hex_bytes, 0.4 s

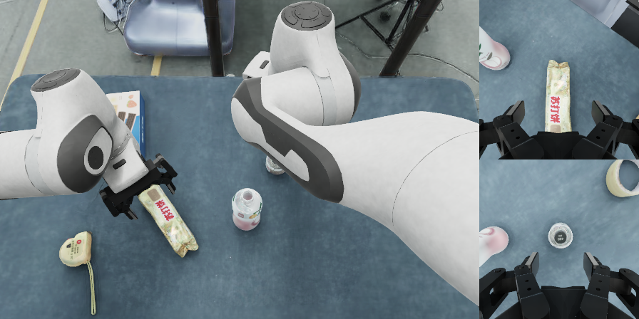R 88 671 362, 0 100 0, 55 0 83, 55. L -191 692 202, 21 94 -27, -80 0 -60, 85. Camera 867, -1 92 40, 100 1 0

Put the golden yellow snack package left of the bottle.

8008008008008008005858048077FD800800800000
